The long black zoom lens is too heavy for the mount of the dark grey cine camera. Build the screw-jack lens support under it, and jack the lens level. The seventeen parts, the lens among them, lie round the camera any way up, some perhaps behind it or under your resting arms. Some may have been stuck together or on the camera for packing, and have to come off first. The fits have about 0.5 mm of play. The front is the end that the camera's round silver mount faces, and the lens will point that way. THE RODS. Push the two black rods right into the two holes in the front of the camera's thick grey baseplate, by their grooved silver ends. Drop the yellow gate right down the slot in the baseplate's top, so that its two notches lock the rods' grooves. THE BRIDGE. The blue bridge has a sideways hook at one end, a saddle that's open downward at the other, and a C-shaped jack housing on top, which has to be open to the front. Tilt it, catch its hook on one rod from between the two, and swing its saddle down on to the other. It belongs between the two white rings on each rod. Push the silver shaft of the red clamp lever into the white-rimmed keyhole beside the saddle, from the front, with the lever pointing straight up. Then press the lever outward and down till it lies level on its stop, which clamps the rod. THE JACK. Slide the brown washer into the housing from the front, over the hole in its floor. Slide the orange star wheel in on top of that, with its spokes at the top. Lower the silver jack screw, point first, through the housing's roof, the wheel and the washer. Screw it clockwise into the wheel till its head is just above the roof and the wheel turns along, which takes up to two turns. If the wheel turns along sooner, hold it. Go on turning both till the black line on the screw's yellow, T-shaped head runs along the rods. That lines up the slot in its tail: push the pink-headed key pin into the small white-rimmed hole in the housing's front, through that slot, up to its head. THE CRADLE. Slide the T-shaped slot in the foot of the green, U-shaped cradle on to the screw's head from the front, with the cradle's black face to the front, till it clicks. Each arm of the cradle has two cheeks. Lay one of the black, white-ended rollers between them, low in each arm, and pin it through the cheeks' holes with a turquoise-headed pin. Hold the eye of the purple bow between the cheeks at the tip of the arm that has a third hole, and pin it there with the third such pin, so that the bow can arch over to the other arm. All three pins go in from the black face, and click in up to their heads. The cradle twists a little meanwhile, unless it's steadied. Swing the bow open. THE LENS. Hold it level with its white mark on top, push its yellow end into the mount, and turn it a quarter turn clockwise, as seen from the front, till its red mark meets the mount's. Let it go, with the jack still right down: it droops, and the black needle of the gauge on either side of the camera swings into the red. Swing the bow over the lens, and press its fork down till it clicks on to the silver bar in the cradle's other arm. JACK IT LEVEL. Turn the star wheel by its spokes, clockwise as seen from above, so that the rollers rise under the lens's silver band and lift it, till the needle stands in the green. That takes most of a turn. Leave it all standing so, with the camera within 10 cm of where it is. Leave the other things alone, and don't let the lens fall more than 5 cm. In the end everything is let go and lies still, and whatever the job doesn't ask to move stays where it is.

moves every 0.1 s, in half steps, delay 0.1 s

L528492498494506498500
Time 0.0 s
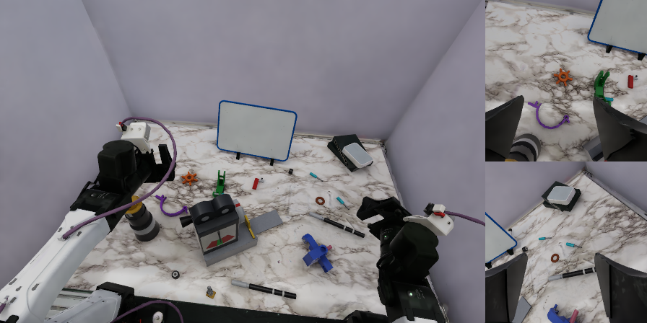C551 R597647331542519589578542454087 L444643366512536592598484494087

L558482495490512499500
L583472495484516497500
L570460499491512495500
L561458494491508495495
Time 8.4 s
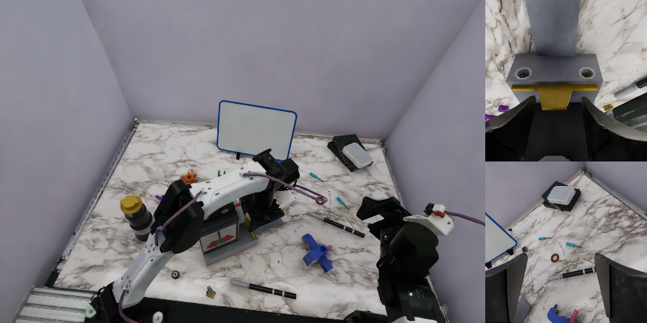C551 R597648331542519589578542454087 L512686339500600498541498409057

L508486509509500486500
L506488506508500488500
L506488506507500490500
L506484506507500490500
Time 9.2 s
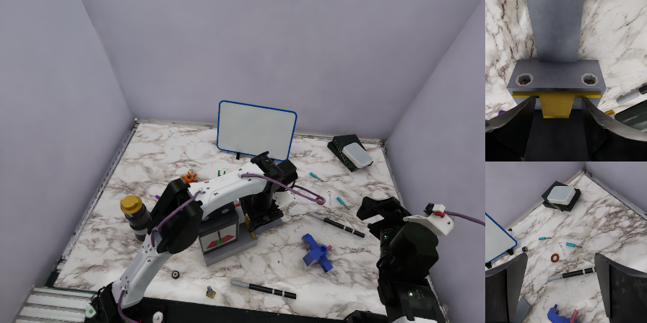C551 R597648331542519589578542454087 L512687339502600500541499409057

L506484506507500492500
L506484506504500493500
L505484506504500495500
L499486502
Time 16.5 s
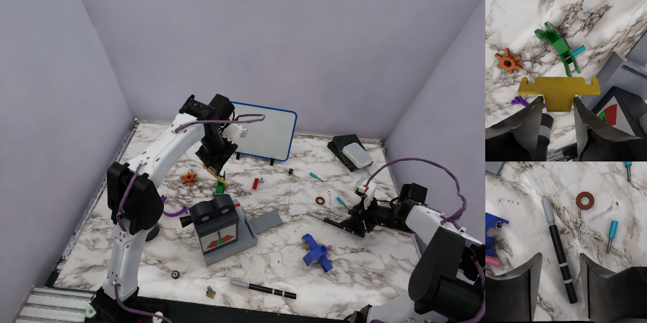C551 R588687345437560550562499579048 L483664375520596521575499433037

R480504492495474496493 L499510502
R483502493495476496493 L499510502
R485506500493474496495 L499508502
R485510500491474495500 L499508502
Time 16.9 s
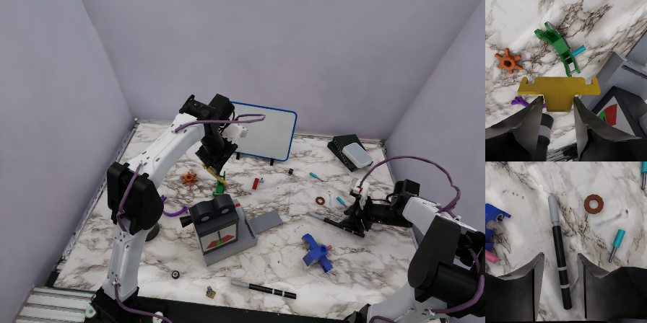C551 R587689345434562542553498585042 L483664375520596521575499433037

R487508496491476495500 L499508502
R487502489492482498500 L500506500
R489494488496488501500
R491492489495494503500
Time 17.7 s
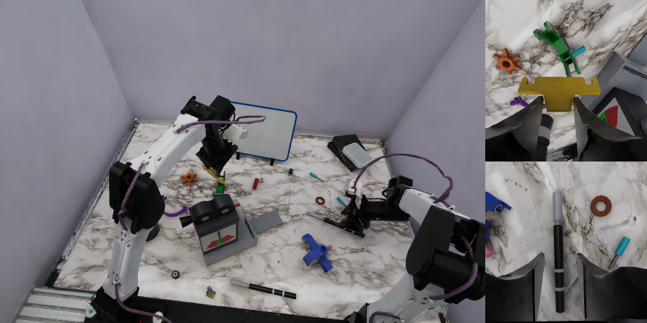C551 R586690345432565534544499590042 L483665375519596520575499433037

R492496498
R494500498
hold
hold
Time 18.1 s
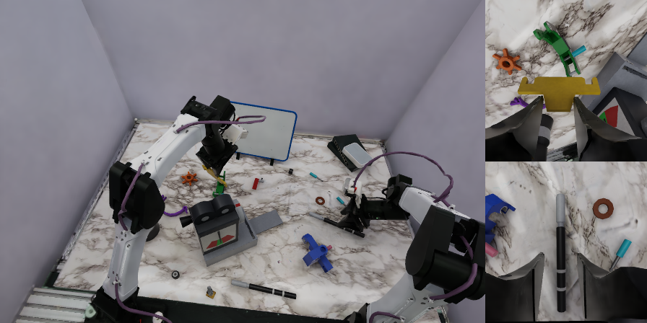C551 R586690345432565533543500590042 L483665375519596520575499433037

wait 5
R491518503
R486534506
R482540505
R483544501
R487538502499504502500
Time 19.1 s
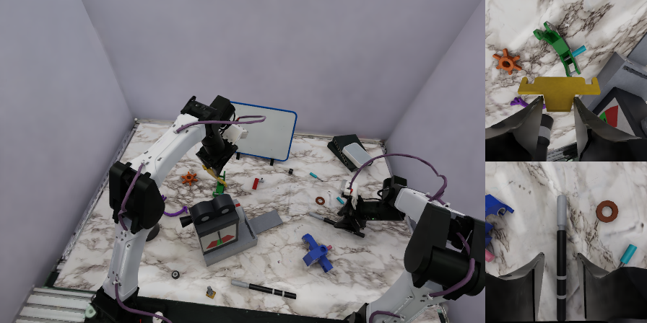C551 R583694345431565531542501591042 L483665375519596520575499433037

R490532505
R490528505
R491526503
R491524501
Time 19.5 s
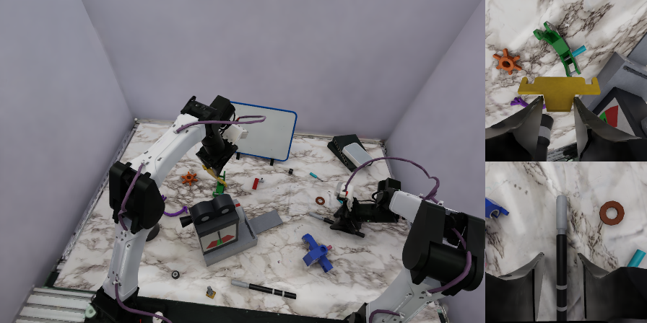C551 R582698346431565532542500591042 L483665375519596520574499433037

R490526499
R490526499
R492522500
R494516498
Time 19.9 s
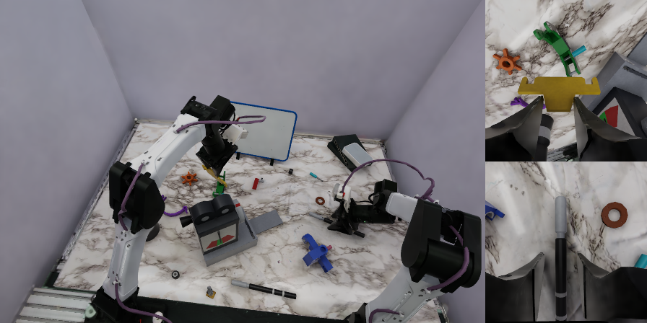C551 R581700346431565532542500591042 L483665375519596520574499433037

R497512497
R497508495
R495508494
R496508492
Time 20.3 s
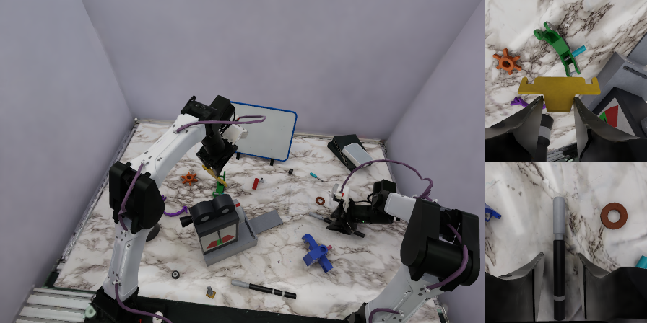C551 R581701347431565533543500590042 L483665375519596520574499433037

R497508495
R499506496
R500506494
R502506494
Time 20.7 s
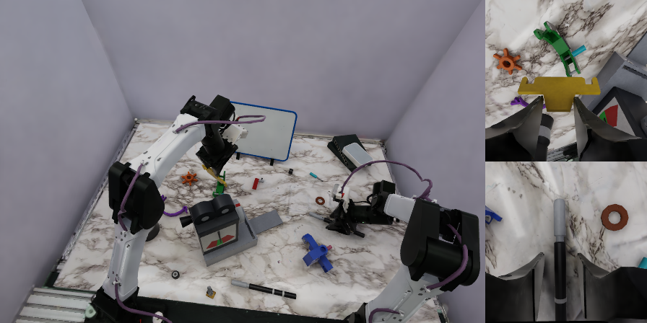C551 R580701347430563534543500590042 L483665375519596520574499433037

R502506492
R504506493
R504506493497500497464
R504506493497500497464
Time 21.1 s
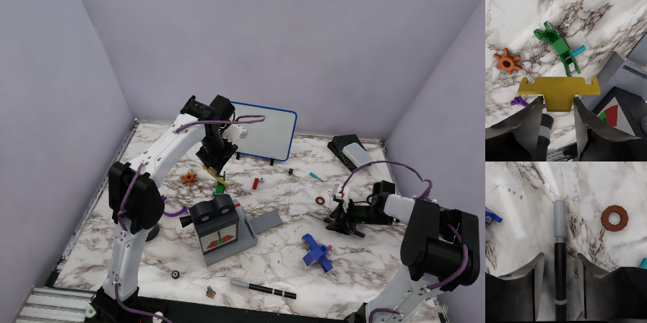C551 R580701347430563534543500590031 L483665375519596520574499433037

R504506493497500497475
R504506493495500496492
R504506493495500496492
R504506493495500496492
R506506495
R506506495
R506506495
R506506495
R503504497
R503504497
R503504497
R503504497
R501478496
R501452496
R489438501497494497490
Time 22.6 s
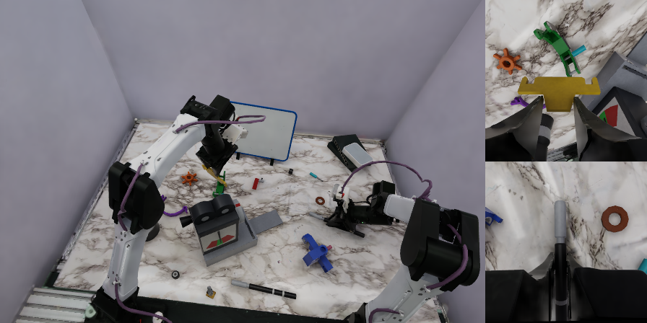C551 R580701346430564533543501590015 L483665375519596520574499433037

R477424505501488498490
R453422523508476500490
R436422537515468505490
R420436542517460507490
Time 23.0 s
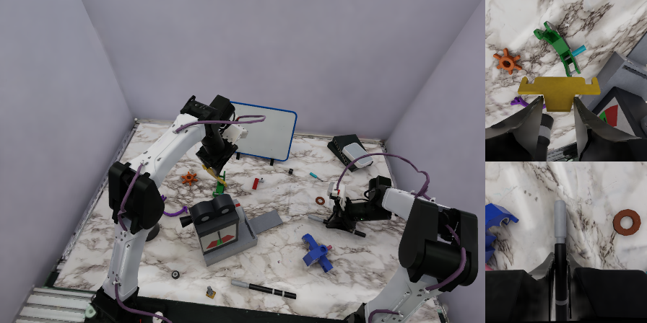C551 R575696345431568522536506593015 L483665375519596520574499433037

R409452543516456509490
R431468533512466510490
R428478530509466511490
R425476533508464513490
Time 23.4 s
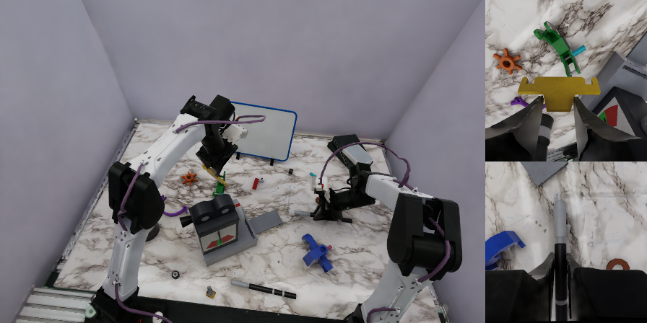C551 R564695348427568508516505599015 L483665375519596520574499433037

R436472537511470512490
R423472539513466512490
R417472531510464514490
R434470532508470513490
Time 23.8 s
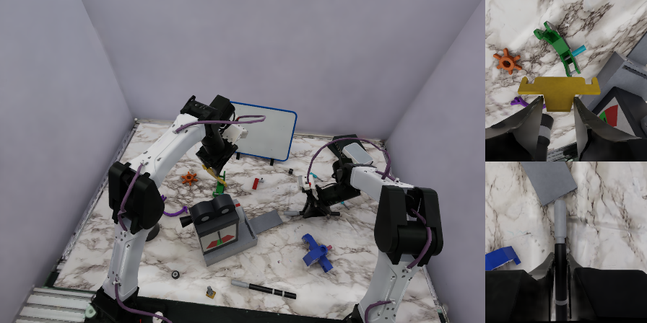C551 R555695352427568496499505600015 L483665375519596520574499433037

R423472532508466513490
R420474529506464514490
R433472525506470514490
R426472523506470514490
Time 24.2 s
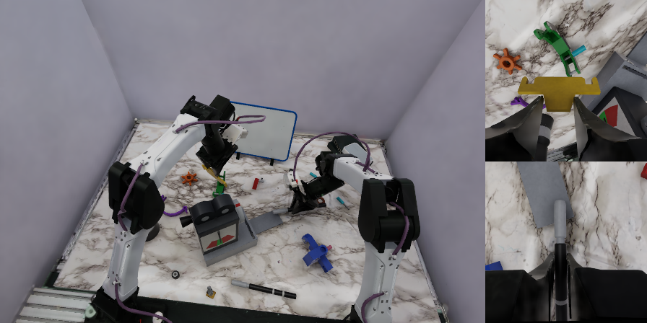C551 R545696356428567484481503598015 L483665375519596520574499433037

R431472514504472514490
R438468518504474514490
R438470516504478514490
R448470507502482513490
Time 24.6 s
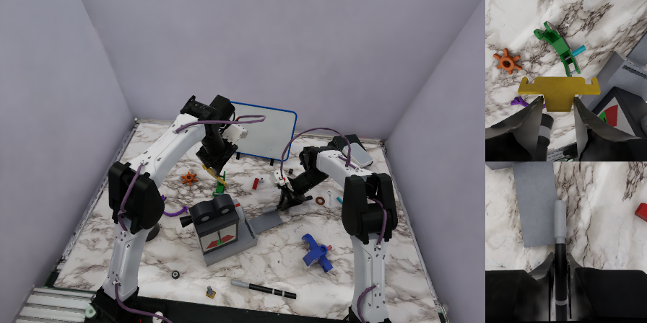C551 R536697358430567474467503594015 L483665375519596520574499433037

R455470505500488513490
R458468506503490511490
R468470507503494511490
R471470506503496511490
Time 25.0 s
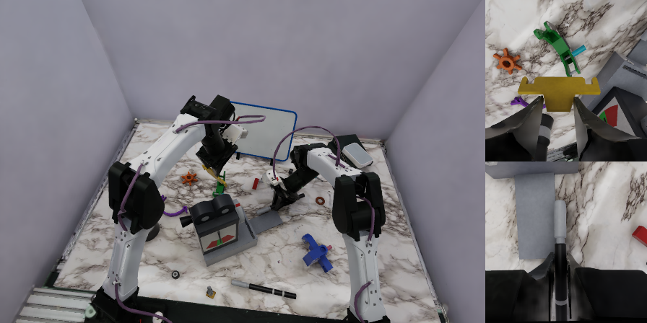C551 R532697358432566468461504592015 L483665375519596520574499433037

R471470506502498513490
R468470507504500514490
R465470506504500514490
R463470505504500514490
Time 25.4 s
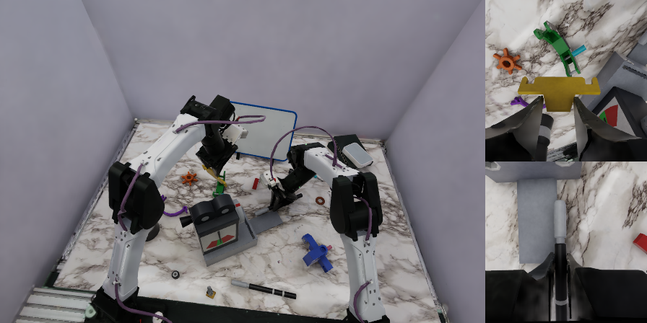C551 R530697357433566467459504591015 L483665375519596520574499433037

R468470509504502514490
R474470511504502514490
R479470514504504514490
R481470515504504514490
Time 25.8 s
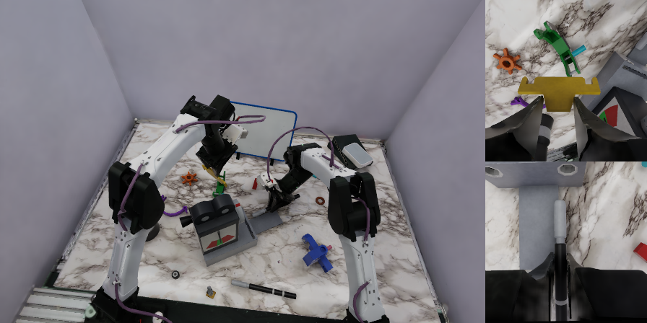C551 R529697356434566466458504591015 L483665375519596520574499433037

R481470515504504514490
R481470515504504514490
R481472515504504514490
R482474511502504513490
R486480506501504511490
R491486501500504506490
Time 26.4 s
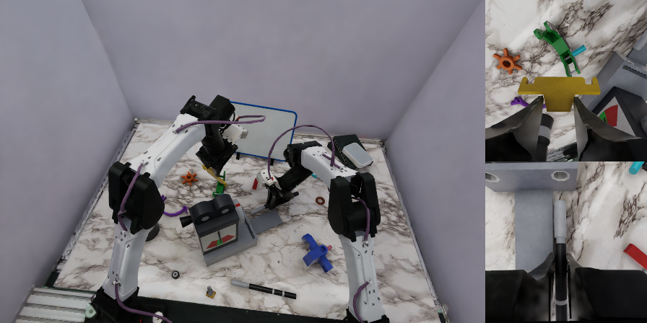C551 R527694358431564468459501591015 L483665375519596520574499433037

R496492501
R497494501
R499496502
hold
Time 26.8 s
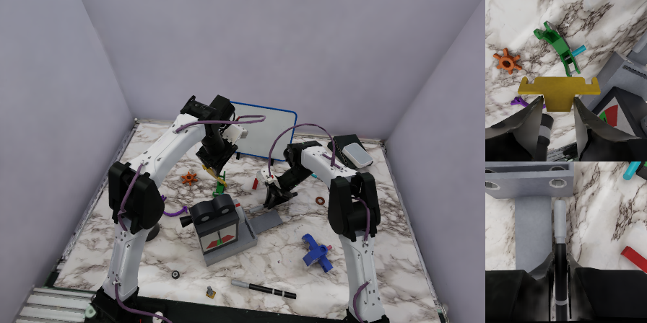C551 R526694358429563468460502592015 L483665375519596520574499433037

hold
hold
R503496499
R503496497
